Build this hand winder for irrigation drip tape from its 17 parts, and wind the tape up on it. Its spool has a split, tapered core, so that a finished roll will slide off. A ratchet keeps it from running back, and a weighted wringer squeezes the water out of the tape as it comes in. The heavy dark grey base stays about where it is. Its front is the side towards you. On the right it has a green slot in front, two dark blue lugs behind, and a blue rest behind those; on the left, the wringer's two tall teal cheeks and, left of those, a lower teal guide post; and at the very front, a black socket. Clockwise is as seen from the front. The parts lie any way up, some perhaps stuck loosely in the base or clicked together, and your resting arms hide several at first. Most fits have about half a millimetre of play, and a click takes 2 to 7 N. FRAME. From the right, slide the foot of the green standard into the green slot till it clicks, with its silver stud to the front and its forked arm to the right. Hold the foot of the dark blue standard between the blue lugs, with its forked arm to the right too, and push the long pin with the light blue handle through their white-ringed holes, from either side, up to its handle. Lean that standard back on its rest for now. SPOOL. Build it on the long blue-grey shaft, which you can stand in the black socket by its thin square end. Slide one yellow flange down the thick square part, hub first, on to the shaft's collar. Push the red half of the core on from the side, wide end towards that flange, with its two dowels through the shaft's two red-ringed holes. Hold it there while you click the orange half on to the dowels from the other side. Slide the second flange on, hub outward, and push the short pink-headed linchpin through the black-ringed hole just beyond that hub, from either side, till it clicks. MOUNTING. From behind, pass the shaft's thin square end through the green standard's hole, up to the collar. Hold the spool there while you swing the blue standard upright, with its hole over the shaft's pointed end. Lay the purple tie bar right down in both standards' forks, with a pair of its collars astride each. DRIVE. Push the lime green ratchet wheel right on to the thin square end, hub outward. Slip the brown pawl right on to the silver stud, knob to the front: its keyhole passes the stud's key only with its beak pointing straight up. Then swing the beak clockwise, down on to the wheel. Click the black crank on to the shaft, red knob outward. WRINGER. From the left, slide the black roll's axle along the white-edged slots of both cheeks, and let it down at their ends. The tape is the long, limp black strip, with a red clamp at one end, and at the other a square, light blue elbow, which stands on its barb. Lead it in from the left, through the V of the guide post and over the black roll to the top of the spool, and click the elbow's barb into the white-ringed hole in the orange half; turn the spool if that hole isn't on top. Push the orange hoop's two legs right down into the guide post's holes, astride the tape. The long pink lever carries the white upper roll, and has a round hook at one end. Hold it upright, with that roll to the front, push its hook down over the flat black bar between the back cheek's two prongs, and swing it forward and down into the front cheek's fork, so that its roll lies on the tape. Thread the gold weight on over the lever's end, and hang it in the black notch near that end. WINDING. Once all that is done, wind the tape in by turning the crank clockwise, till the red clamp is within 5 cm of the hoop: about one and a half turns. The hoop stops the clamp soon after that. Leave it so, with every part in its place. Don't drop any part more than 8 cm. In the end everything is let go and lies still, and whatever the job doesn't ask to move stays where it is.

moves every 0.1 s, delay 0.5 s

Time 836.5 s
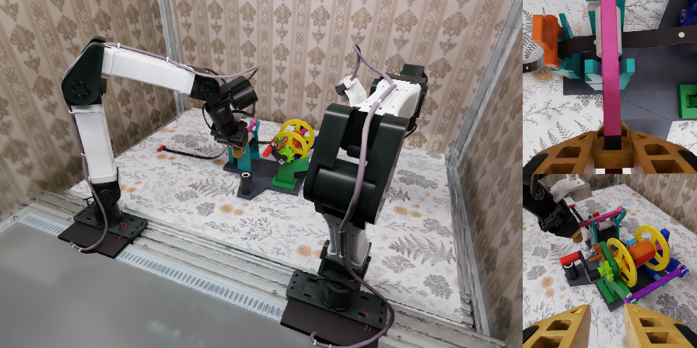C535 R543589417444544571579502561023 L486618448520584550594497467021

hold
hold
L502501500
L503501502
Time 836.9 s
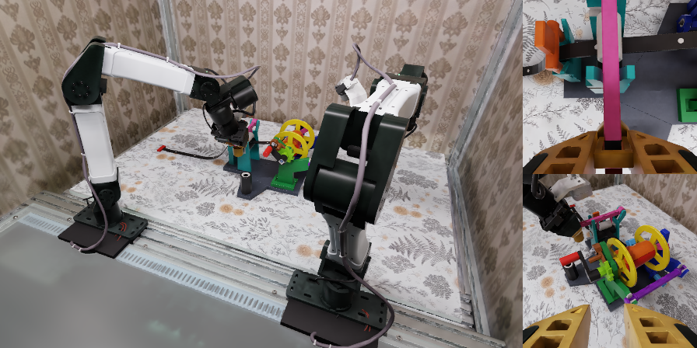C535 R543589417444544571579502561023 L487618449520583551594497467021

L503502502
L503502502
L503502501
L503502501
L502503500
L501504500
L501504500
L501504500
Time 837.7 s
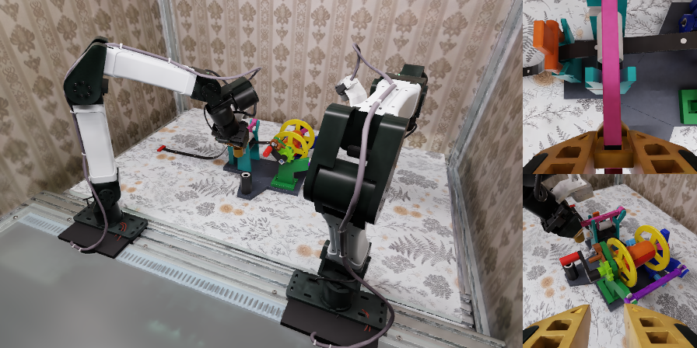C535 R543589417444544571579502561023 L487619449519583552595498468021

L500504499
L500504499
L500503498
L500502498
L500500500500500500490
hold
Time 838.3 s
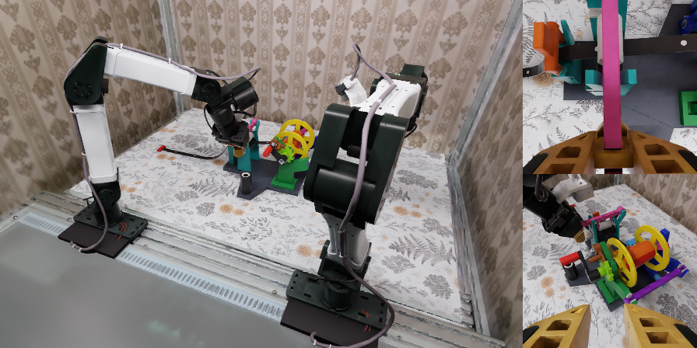C535 R543589417444544571579502561023 L487619450520583552595498468021

L499499499
L499499499
L498499498
L498498497
L497498497
L497498497
L497498498500500500515
L497498498500500500515
L497498498500500500513
L493499497
L492499497
L493498497
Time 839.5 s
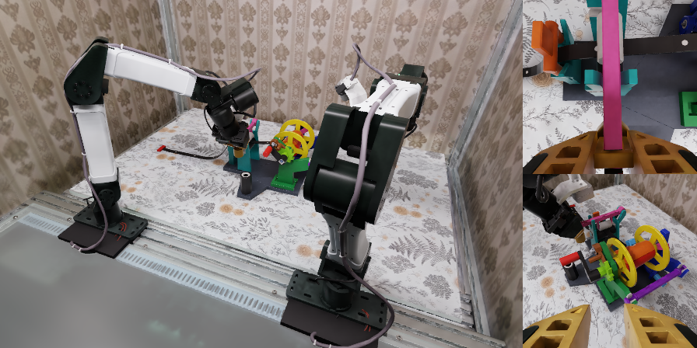C535 R543589417444544571579502561023 L487619450520583552595497468021

L494498497
L494499497
L494501498
L496502499
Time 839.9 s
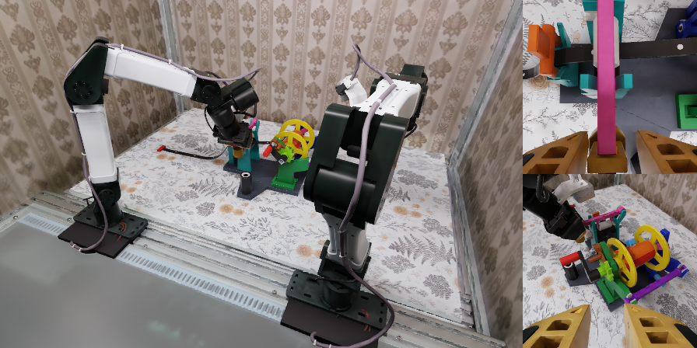C535 R543589417444544571579502561023 L488619450521582553595496468034

L498501499
hold
hold
hold
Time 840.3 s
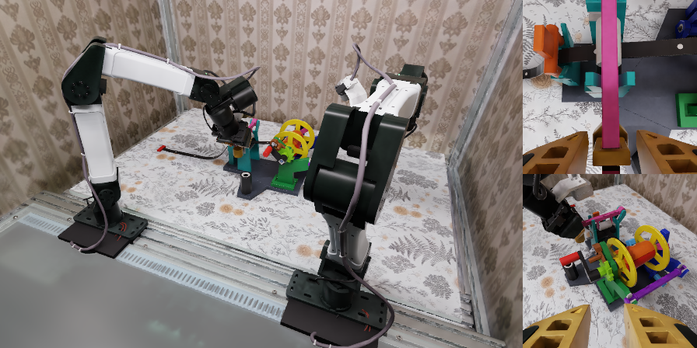C535 R543589417444544571579502561023 L487618450521582553595496468034

hold
L496487497500499501500
L491475493
L495465492
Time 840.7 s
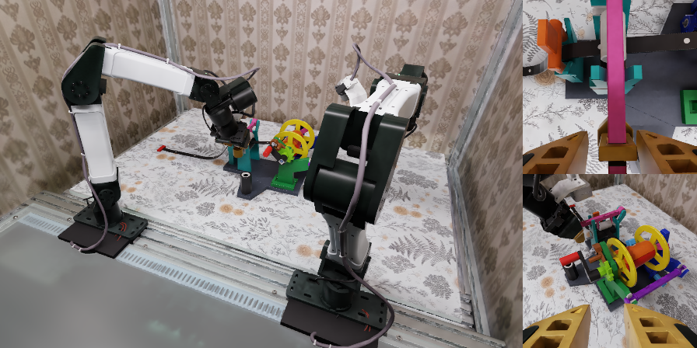C535 R543589417444544571579502561023 L486619449520583552595498468034

L502459492501500497500
L504470495501499497500
L502484497
L500494498
L502495499
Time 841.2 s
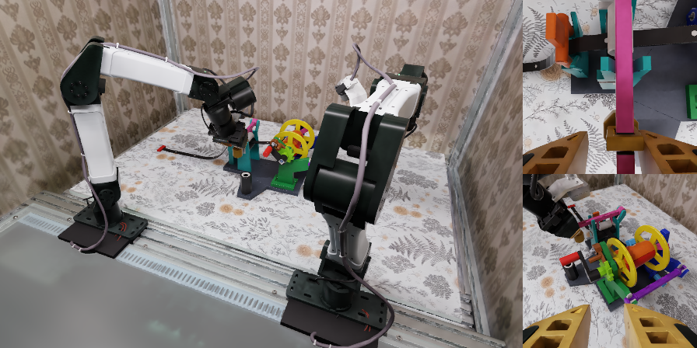C535 R543589417444544571579502561023 L484617448518584551595500468034

L504494500
L505493500
L505494501
L504495501
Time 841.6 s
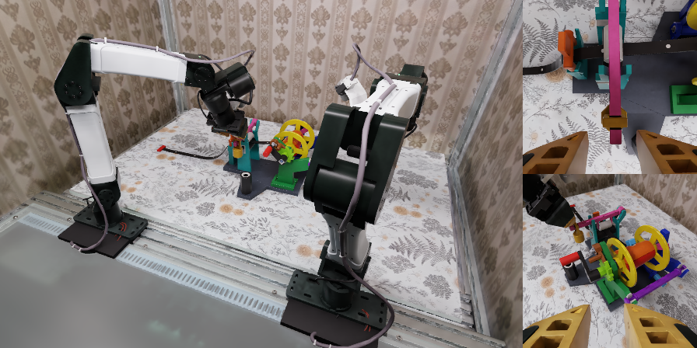C535 R543589417444544571579502561023 L484609447519584551595498468034

L502499501
hold
hold
hold
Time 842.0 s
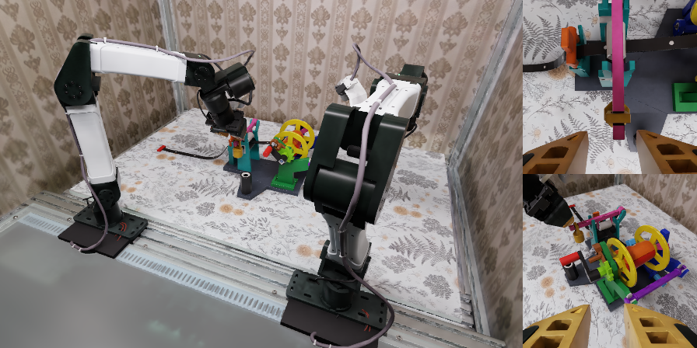C535 R543589417444544571579502561023 L484609446519584551595498468034

R501499493498499501500 L501488493501502498500
R501497485496498503500 L501474486501504496500
R501497486497498503500 L500475487501503496500
R509491488500500500500 L493471492502507492500
R517488489502503497500 L486473497504511490500
R513489490502507496500 L480485504506517490500
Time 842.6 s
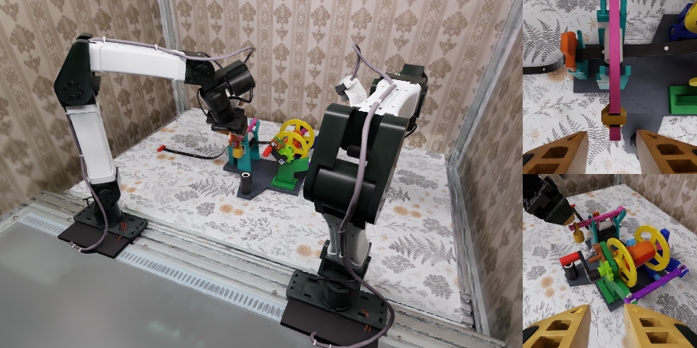C535 R543589417444544571579502561023 L485608447520583552595497468034

R502494490501509497500 L480499510507522490500
R490501492499510499500 L484510516507525490500
R488506496498512499500 L490512516508528489500
R490510504497513500513 L495508514510530487500
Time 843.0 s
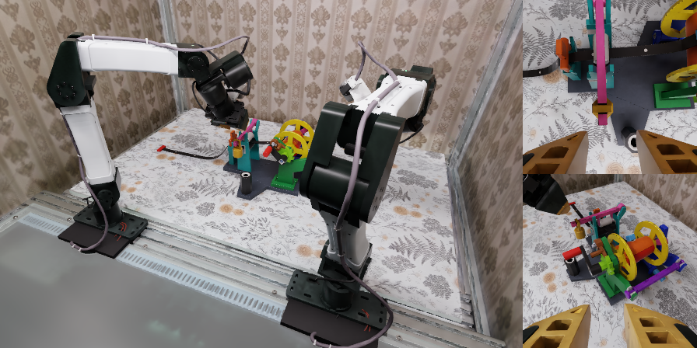C535 R546588413446545571580501560023 L485600443527581553593493464034

R494511509497516501513 L497504514512532485500
R496511511498519502507 L498502513512532484500
R496508511499521501500 L499501512513532485500
R496506512501522501500 L501501510512532485500
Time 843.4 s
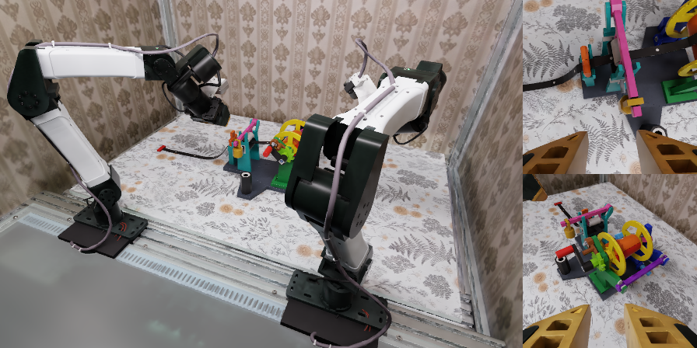C535 R547585410454545577585496553023 L473600447538576553587489452034

R497504513502522502500 L502502508512532486500
R500505514502523502500 L500500506513532485500
R502503515502524502500 L499500504513531485500
R502503516502524502500 L497501503512531485500
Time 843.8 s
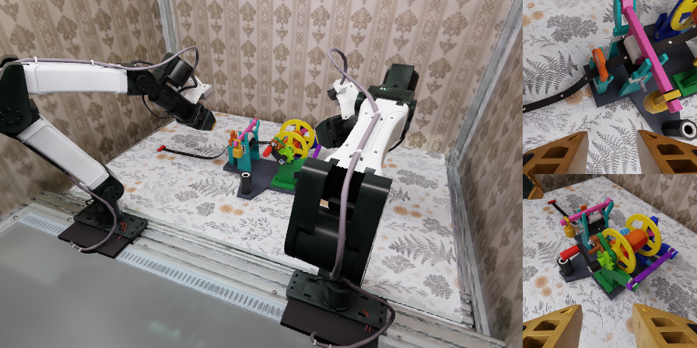C535 R540589409460547579589498546035 L464605453553569549576486437034

R503503516503524502500 L495504502511531486500
R504502515504524501500 L493507502510530486500
R503500514505524501500 L492507501510530485500
R502497514506524501500 L493505500510528484500
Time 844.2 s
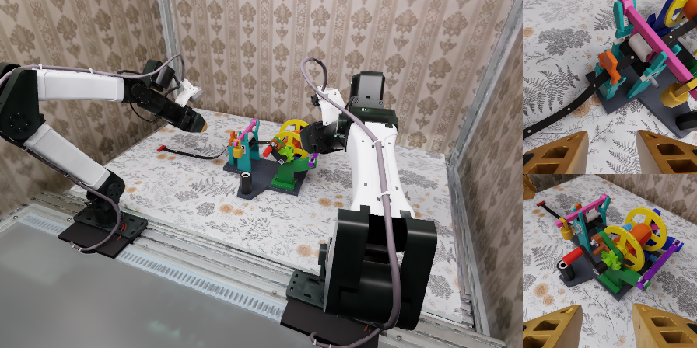C535 R533593410469548582594500535035 L458609459567562542562485423034

R501496514506525502500 L493501500511527484500
R501499512506526501500 L494495500511525484500
R499504512504526501500 L494491500511523484500
R497507511504527500500 L494492499509520484500
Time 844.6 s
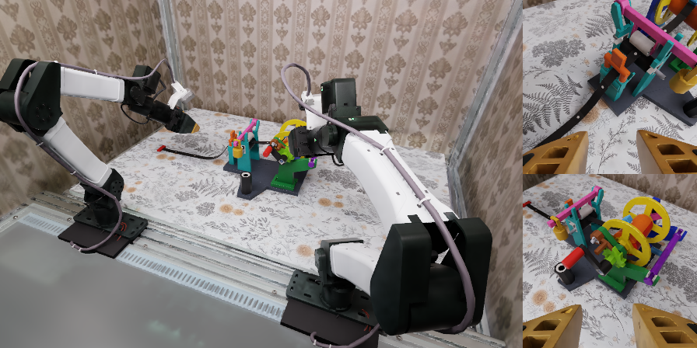C535 R528597411478551583597502524035 L452612465578554531546484413034

R495507511504528500500 L494494498507518484500
R491505510506528500500 L494494497506515485500
R489501510507529501500 L495493497505513485500
R488494511509528502500 L496492495504510486500
